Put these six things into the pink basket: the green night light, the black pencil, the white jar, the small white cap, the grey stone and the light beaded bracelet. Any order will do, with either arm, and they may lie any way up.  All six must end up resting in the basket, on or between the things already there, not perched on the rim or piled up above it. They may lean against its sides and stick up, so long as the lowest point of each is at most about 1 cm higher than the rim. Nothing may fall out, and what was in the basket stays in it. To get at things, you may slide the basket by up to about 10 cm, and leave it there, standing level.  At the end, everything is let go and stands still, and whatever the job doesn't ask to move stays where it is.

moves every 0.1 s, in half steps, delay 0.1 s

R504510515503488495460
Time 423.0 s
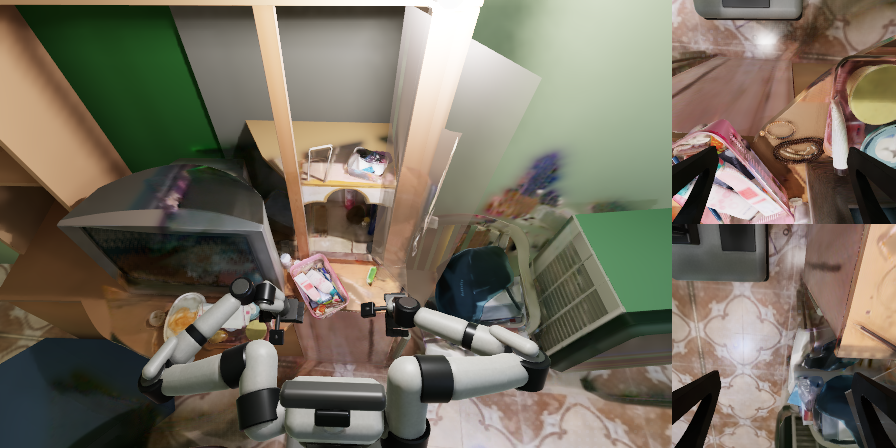C556 R540790350498600499502501600089e594703297 L452791352502600499400502504089e389733295

R509518533507474490460
R511526540508466486460
R509522546510464485466
R509522546509462484483e483494525
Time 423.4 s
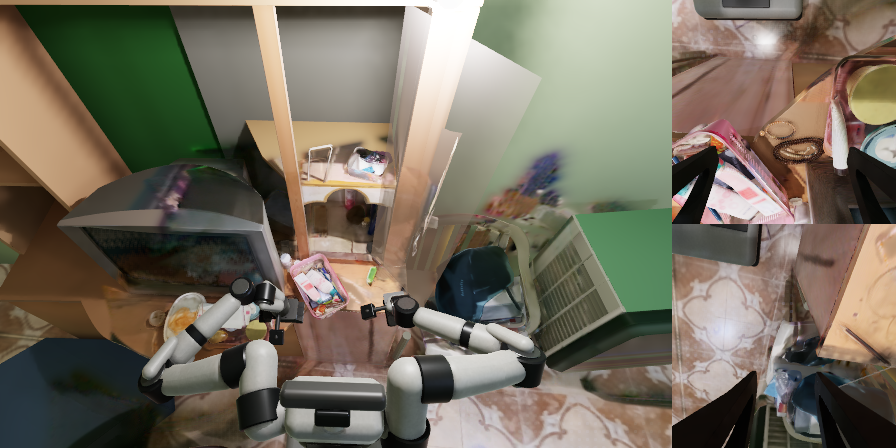C556 R541794356505600503484497599033e593704299 L452791352502600499400502504089e389733295

R511524544509462484495e483496525
R510520551510462485500
R510522551510462485500
R511526544509464484500
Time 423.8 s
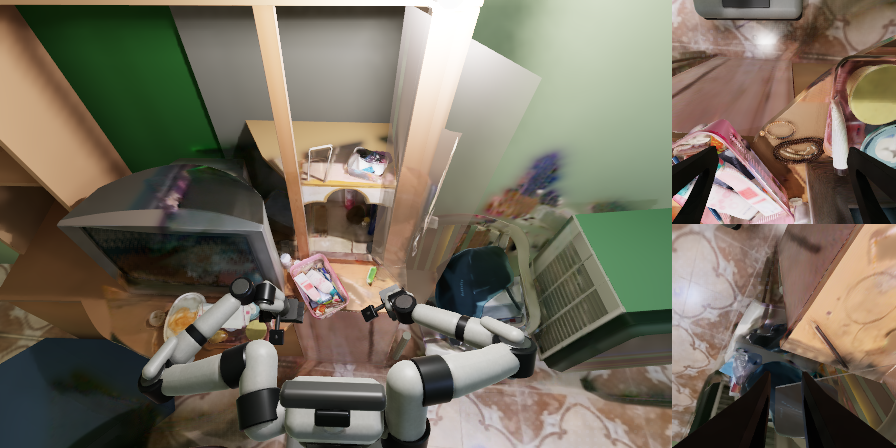C556 R543799365513598512458494591021e590705303 L452791352502600499400502504089e389733295

R509526543508464486500
R507524546509462487500
R509526546510462485500
R509526543510462485500
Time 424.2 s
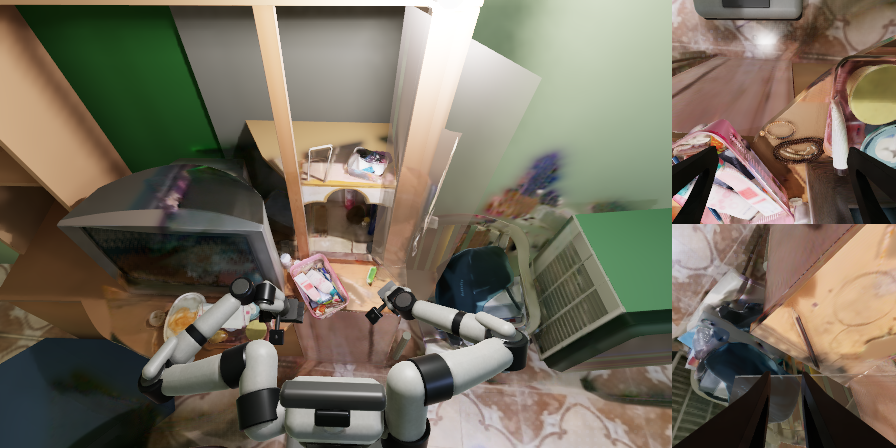C556 R546805373519596522436496577021e588707307 L452791352502600499400502504089e389733295

R506526543510462485500
R507530542509462487500
R506532536506464487500
R505520521506478492500
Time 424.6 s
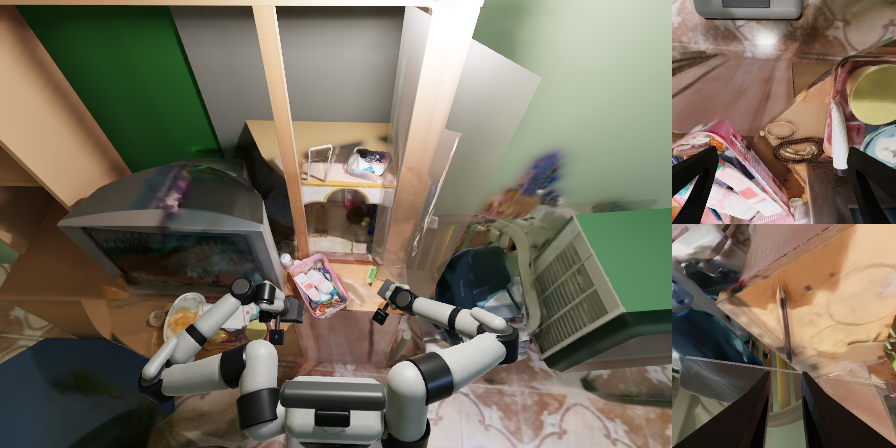C556 R547810381522592532420498559021e586710311 L452791352502600499400502504089e389733295

R503522510502492497500
R504526508
R506528509
R503520510
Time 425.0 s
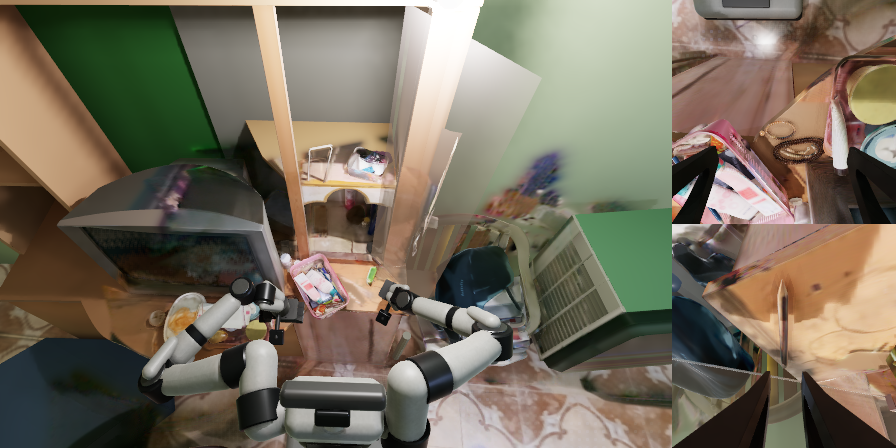C556 R549815384523591536415501552021e584712313 L452791352502600499400502504089e389733295

R500512510
R500510510
R500510510
R501508508
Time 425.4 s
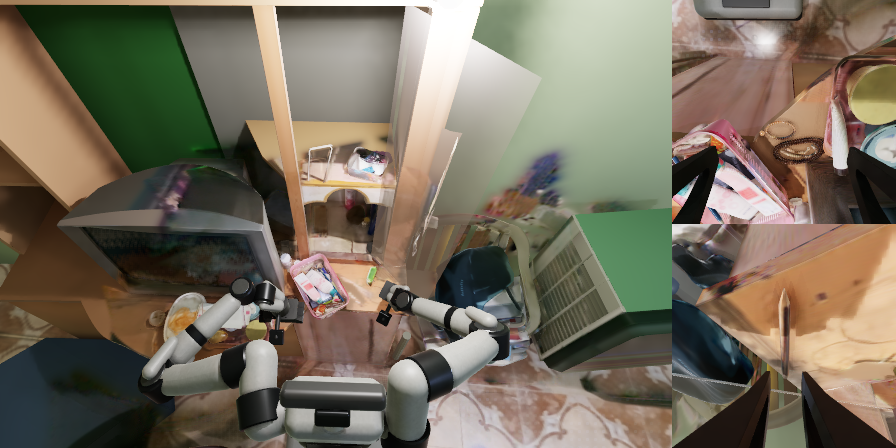C556 R550818385523591536415501552021e583715314 L452791352502600499400502504089e389733295

R500506510
R500508510
R500506507
R498502506
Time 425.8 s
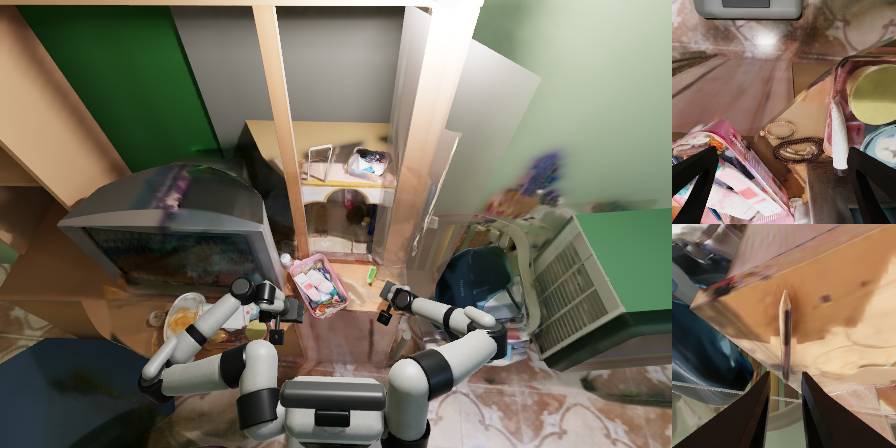C556 R551820386523591536415501552021e583716315 L452791352502600499400502504089e389733295

R498498506
R498498506
R500498507
R500496507
R499496504
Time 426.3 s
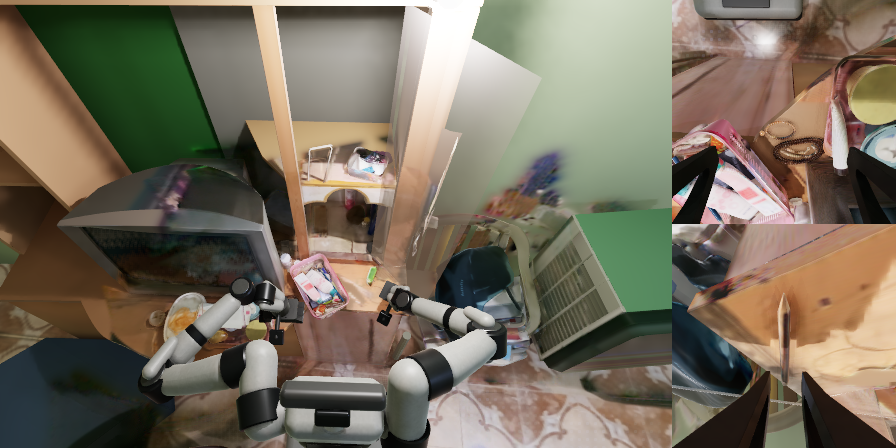C556 R550820386522591536414500552021e583716315 L452791352502600499400502504089e389733295

R500498503
hold
R502512501
R502526501
R501534498
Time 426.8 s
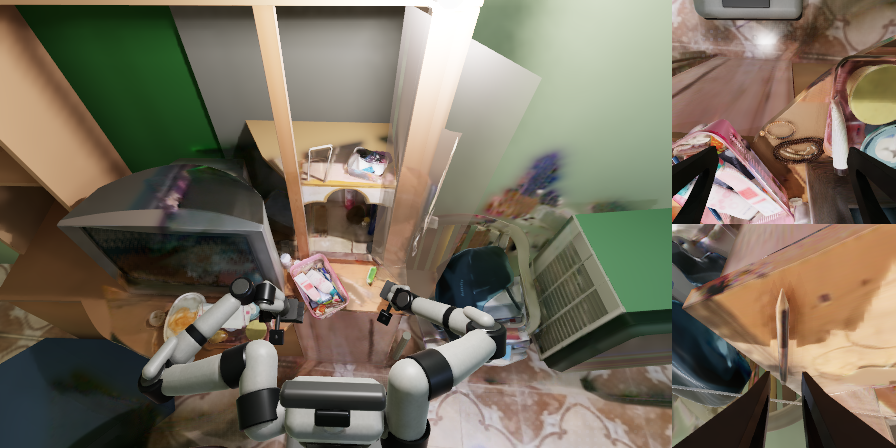C556 R551821387522590537414500551021e582717315 L452791352502600499400502504089e389733295

R499534494
R500524497
R498514499
R497506500500500500479
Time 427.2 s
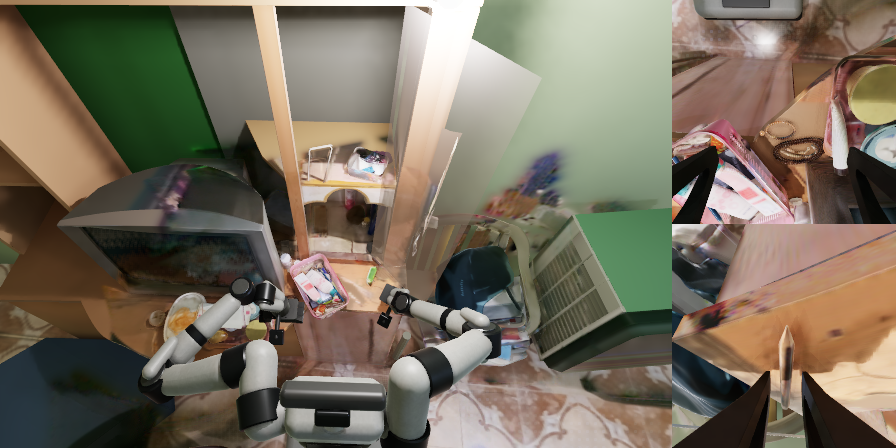C556 R551827386522591536414501551021e581720316 L452791352502600499400502504089e389733295

R499502502500500500479
R503502500500500500491
R504502501500502500494
R503502500500502500494
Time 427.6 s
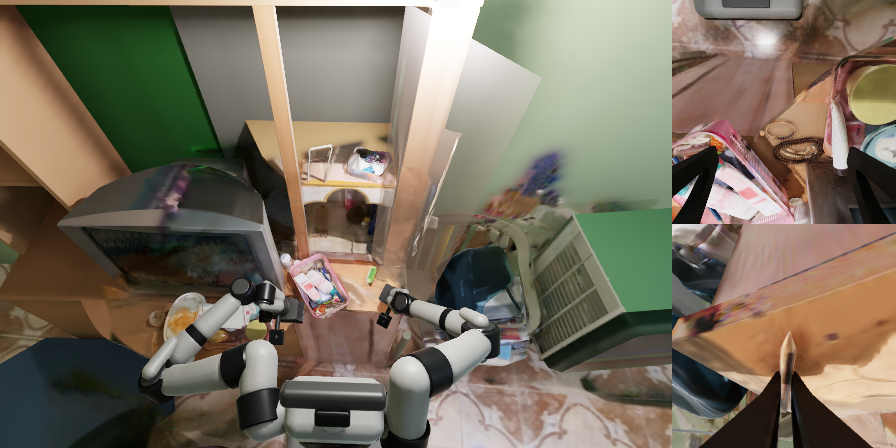C556 R551827387522591536414500551006e581721316 L452791352502600499400502504089e389733295

R503502500500502500494
R486488495500496500494
R472474490500492500494
R464476492500478500494
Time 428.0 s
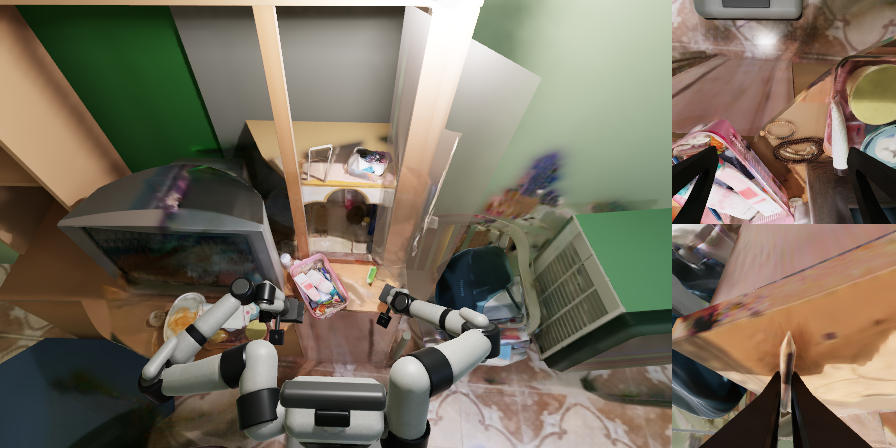C556 R549826386520591536413500550006e581720316 L452791352502600499400502504089e389733295

R472482498501466498494
R479490495501460498494
R479490495498460499494
R480474498500460497494
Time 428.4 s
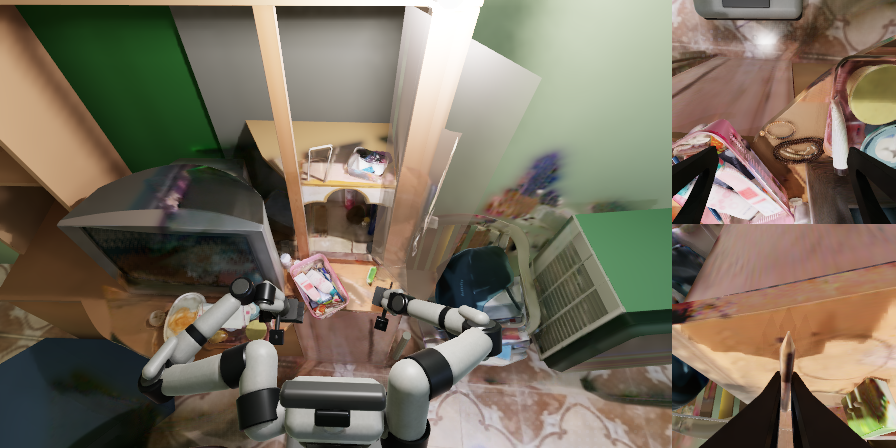C556 R541823385510591540404499527006e581717316 L452791352502600499400502504089e389733295

R476458500501460498494
R472444498501460498494
R472438498500460500494
R480440498501462498494
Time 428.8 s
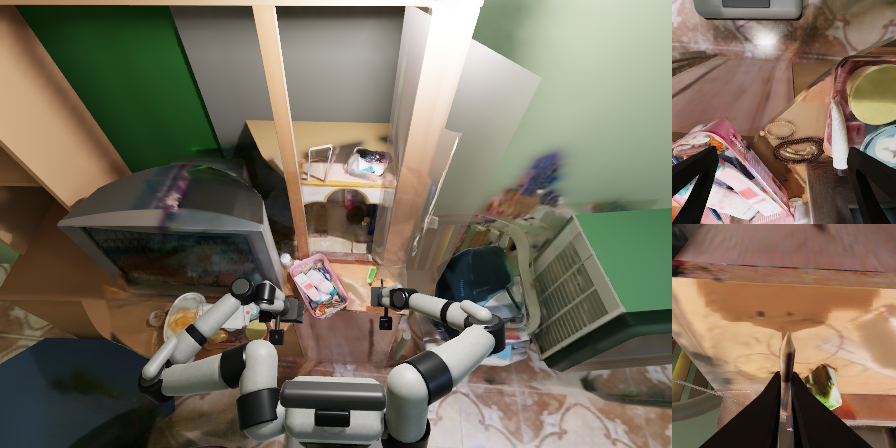C556 R535816384499591542400499499006e580711317 L452791352502600499400502504089e389733295

R484446499501466498494
R491470496500480500494
R500490497
R505502493
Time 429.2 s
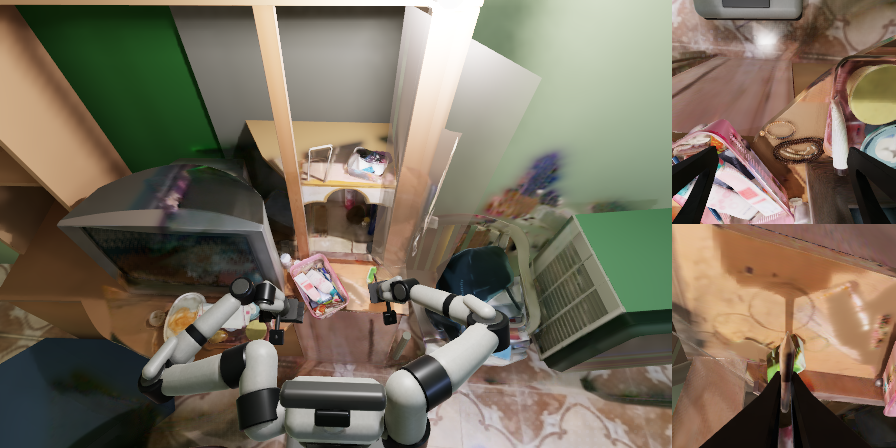C556 R531807385491590542402499481006e580704316 L452791352502600499400502504089e389733295

R503502492
R503502492
R502502494
R502502497
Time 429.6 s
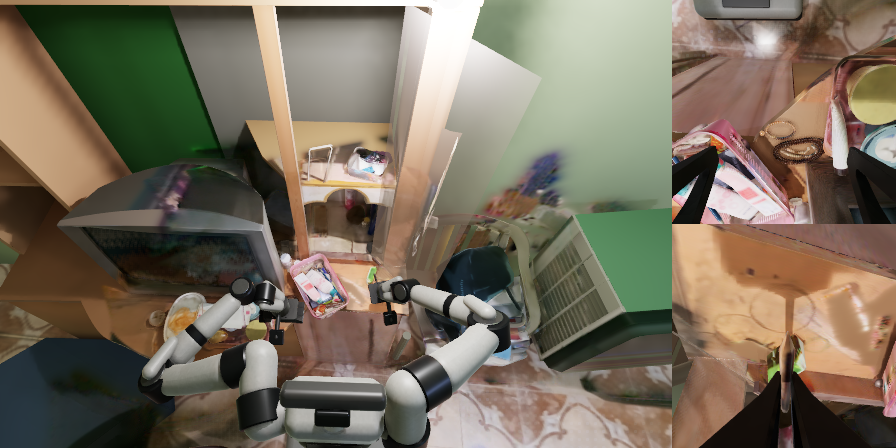C556 R532807385491590542402499480006e580704316 L452791352502600499400502504089e389733295

hold
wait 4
R472498512497498498494
R445494523494494498494
R447492524496494499494
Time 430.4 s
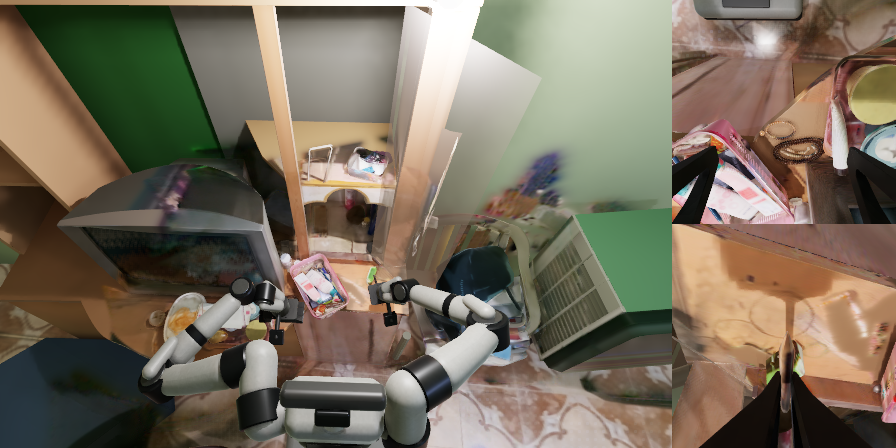C556 R530808384491591539402500479006e579704317 L452791352502600499400502504089e389733295

R444492524496494499494
R443496526493494495494
R437492534497494498494
R424490528496492499494
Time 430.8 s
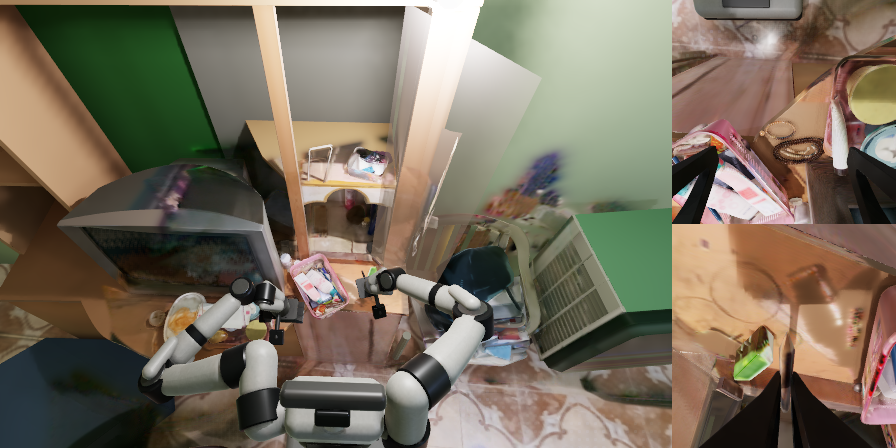C556 R519806389491593536403500474006e573707324 L452791352502600499400502504089e389733295

R430494527492494497494
R432492528494494498494
R427494524493494500494
R428498523491494499494
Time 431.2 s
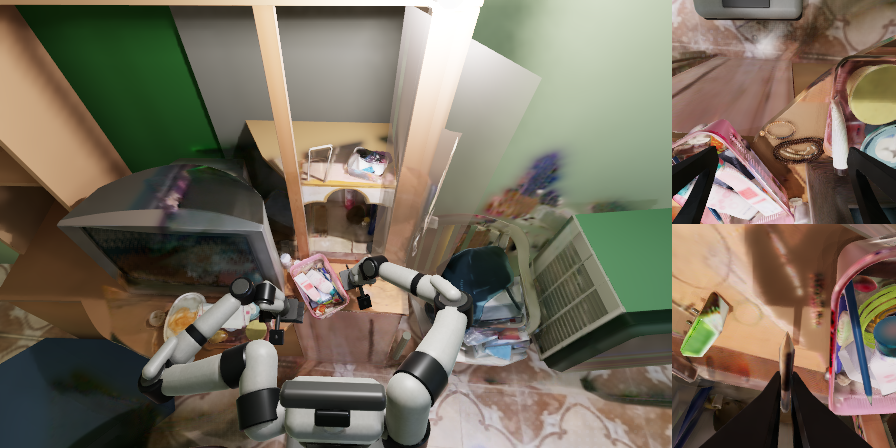C556 R507805395490594532405501469006e563709330 L452791352502600499400502504089e389733295

R430496524492494497494
R433498519492492497494
R444504517493492500494
R452508513493492500494
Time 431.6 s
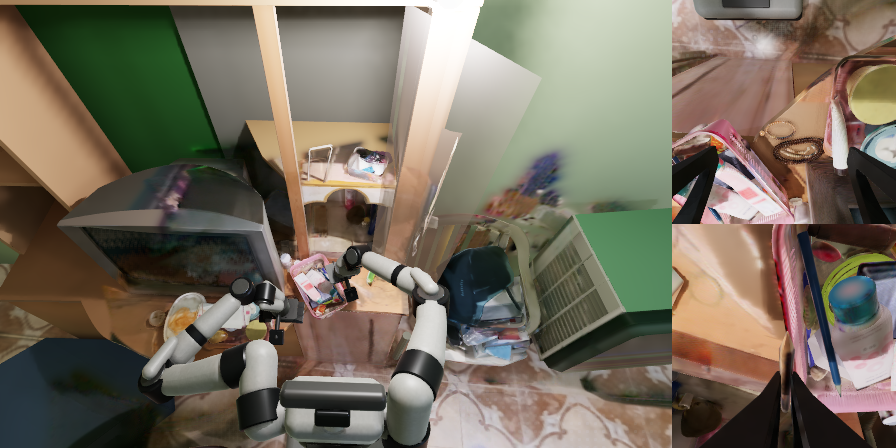C556 R495804399491596526406501465006e551712336 L452791352502600499400502504089e389733295

R460508508493494500494
R467510506494494501494
R475514504496496499494
R484516501494496498494
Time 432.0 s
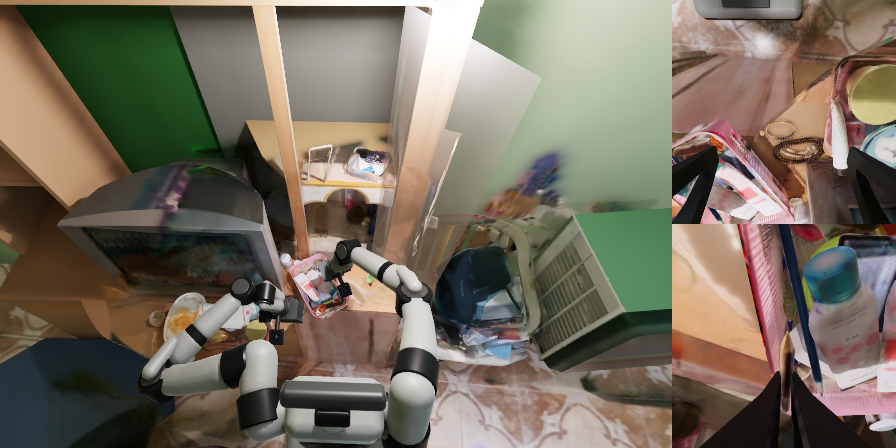C556 R490807402492597522408501461006e542715338 L452791352502600499400502504089e389733295

R486512500494496501494
R484508501
R487508501497498500494
R488510499496498499494
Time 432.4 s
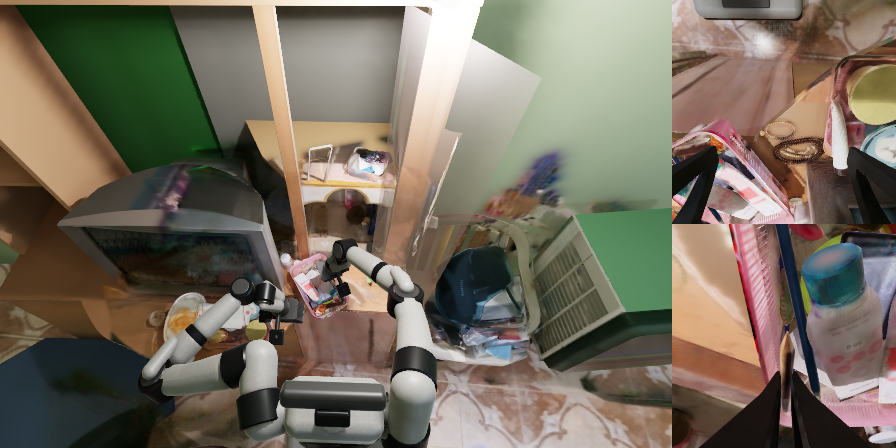C556 R488809402492598520409501459006e537717339 L452791352502600499400502504089e389733295

R487508501
R487506498497498500494
R490504498497498500514
R492500497497500500508
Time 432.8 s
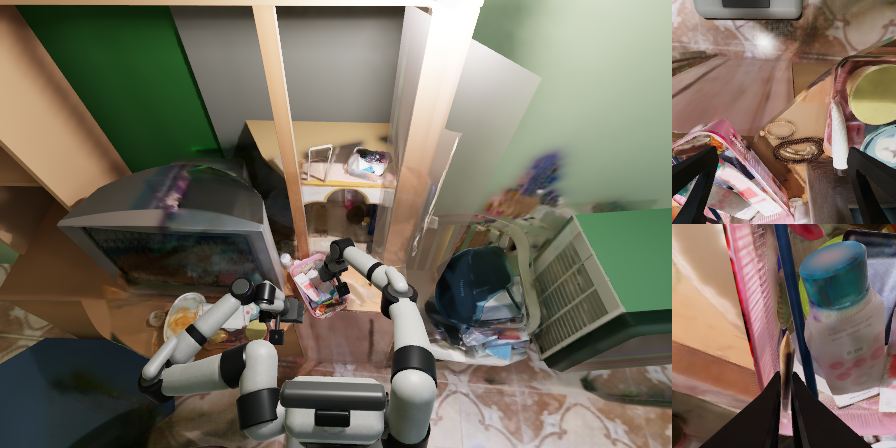C556 R488811403493598519410501457007e534718339 L452791352502600499400502504089e389733295

R494498498499502502506
R496500499
hold
hold
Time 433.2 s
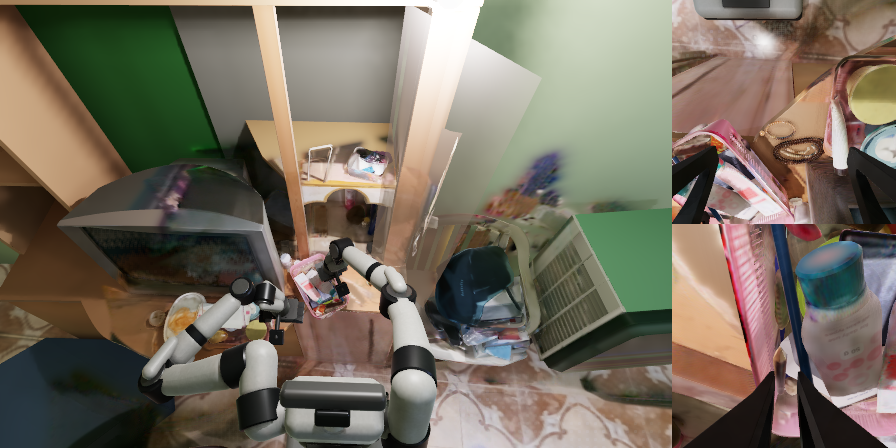C556 R487811402492598518410501457015e533718339 L452791352502600499400502504089e389733295

hold
hold
hold
hold
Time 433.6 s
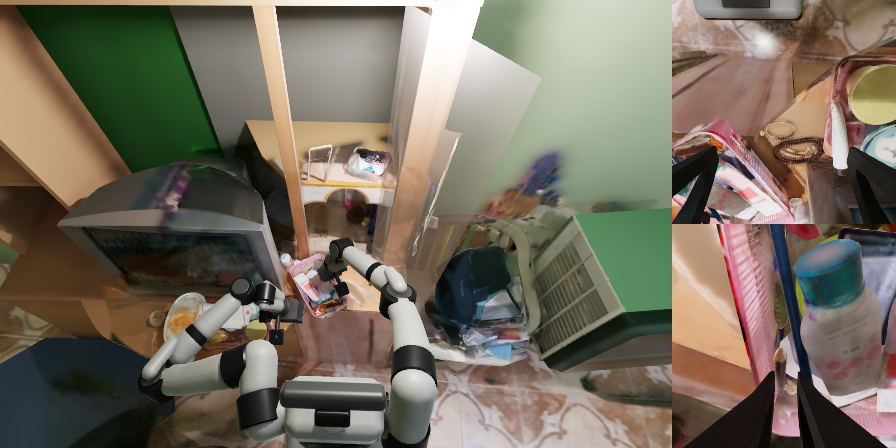C556 R487811403492598518410501457015e533718339 L452791352502600499400502504089e389733295

R503466500
R504432501
R531436505501512498500
R559464510503528495500
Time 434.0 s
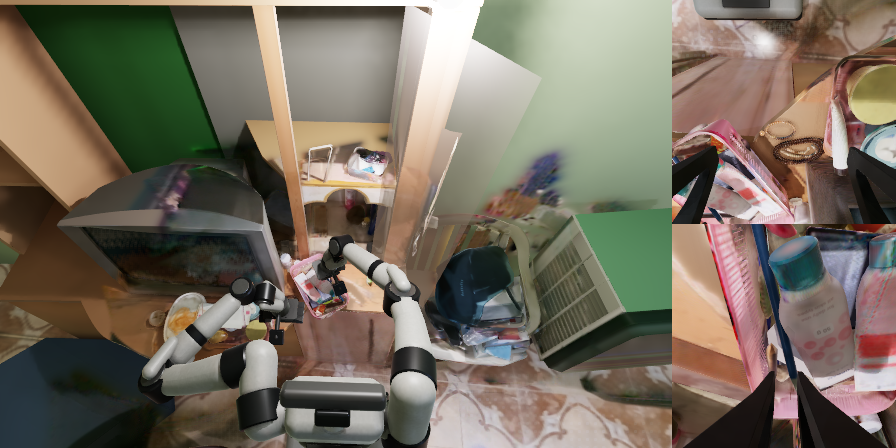C556 R485803401490598517409498459015e537715339 L452791352502600499400502504089e389733295

R578498504502538497527
R580510500502540497527
R578512501502540497517
R574512498502540497500
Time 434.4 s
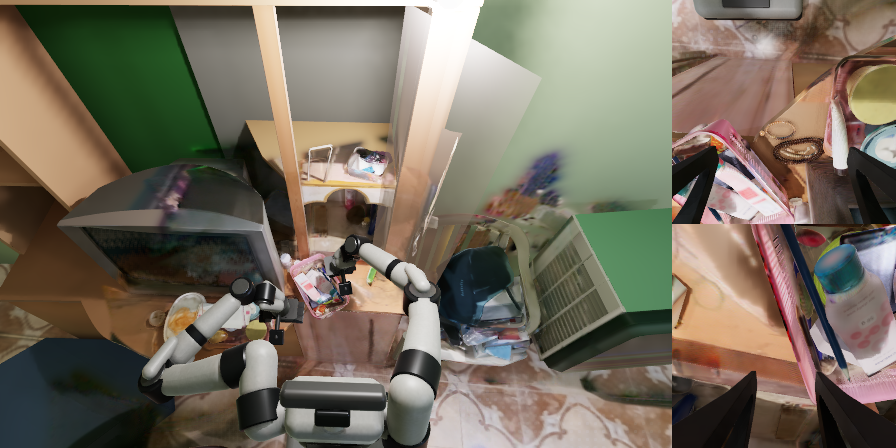C556 R497802401496598519402499483040e548712337 L452791352502600499400502504089e389733295

R573512500502540497500
R574512498501540498500
R574512498501540498500
R576512497501540498500
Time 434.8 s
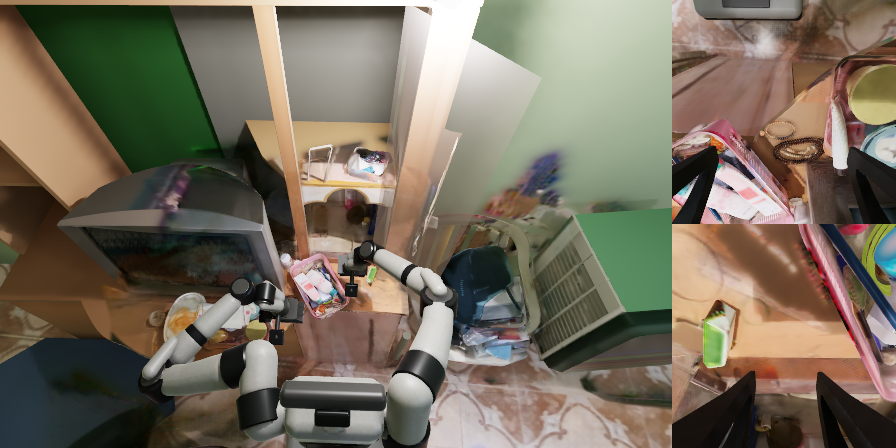C556 R510804402502598521401500511041e557711333 L452791352502600499400502504089e389733295

R569516495502538497500
R561520494501534498500
R540518492498524499500
R524520497498512499500
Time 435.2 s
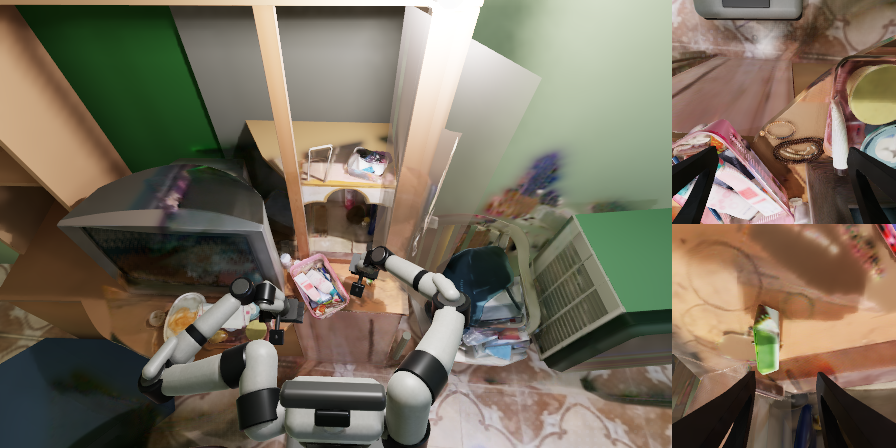C556 R521806402507597521406499535041e563711330 L452791352502600499400502504089e389733295

R511526498
R507528500
R506522502
R500516503
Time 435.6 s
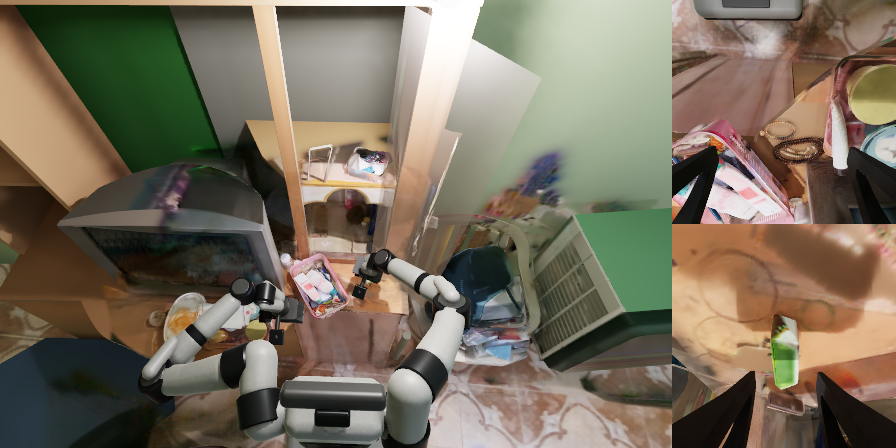C556 R524810401509598519408501539041e564713330 L452791352502600499400502504089e389733295

R500512503
R500512503
R501510506
R501510506
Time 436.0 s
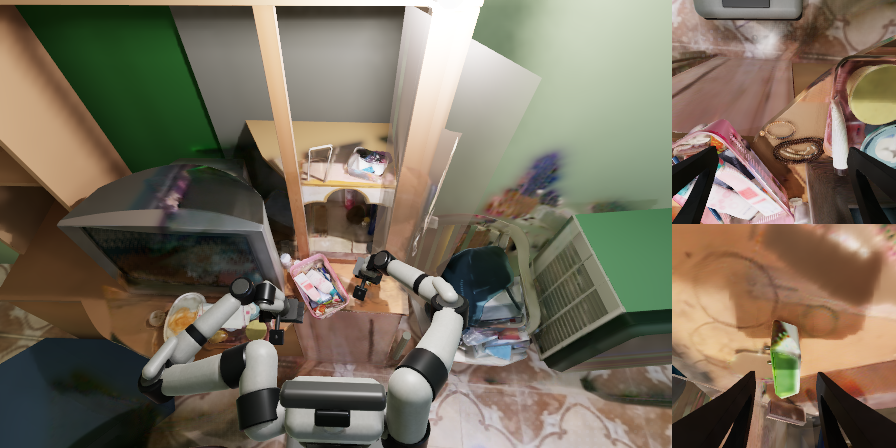C556 R524813401509598519408501539041e563715331 L452791352502600499400502504089e389733295

R501508506
R498506503
hold
hold
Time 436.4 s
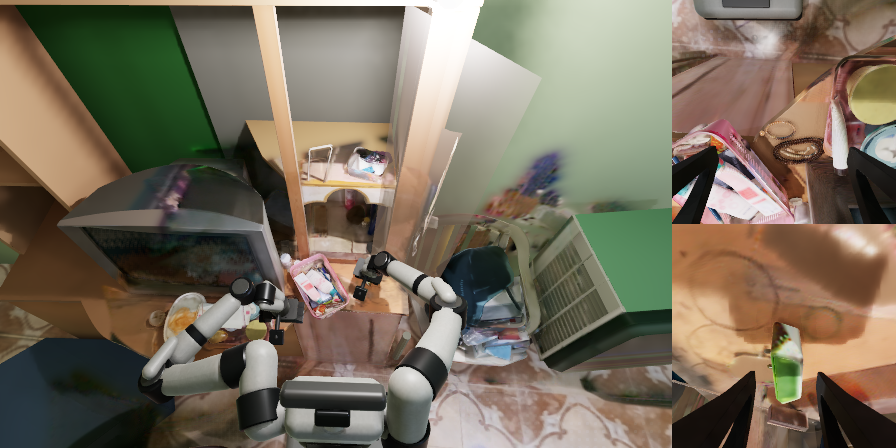C556 R525814402509598519408501540041e563716331 L452791352502600499400502504089e389733295

R499498504
R501498506
hold
hold
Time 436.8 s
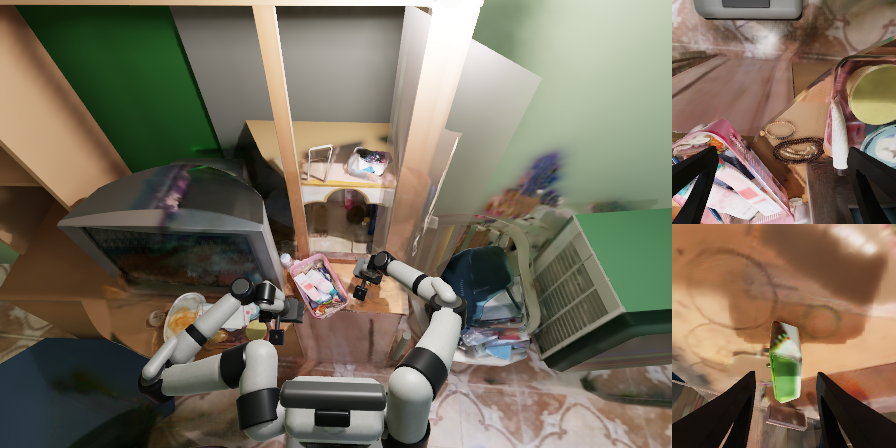C556 R525814402509598520408500540041e563716331 L452791352502600499400502504089e389733295

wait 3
R500514503
R504530505
R503538502
R500536497
